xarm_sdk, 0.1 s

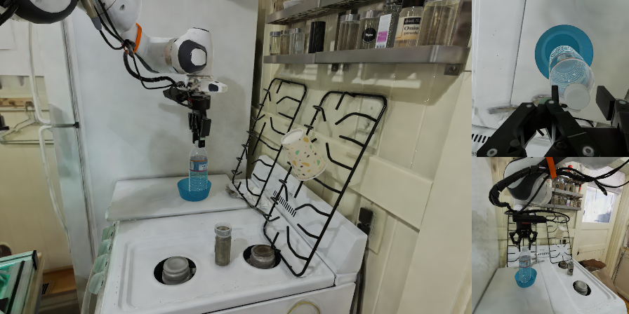R 571 311 234, 0 -1 -100, -4 100 -1, 47. Camera 258 -542 488, 45 84 -31, 89 -46 5
arm.set_servo_cartesian([571.0, 310.5, 233.8, -179.7, -0.1, -177.9])
arm.set_gripper_position(458)

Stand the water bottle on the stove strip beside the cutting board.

arm.set_servo_cartesian([570.9, 310.4, 233.9, -179.7, -0.1, -177.8])
arm.set_gripper_position(59)
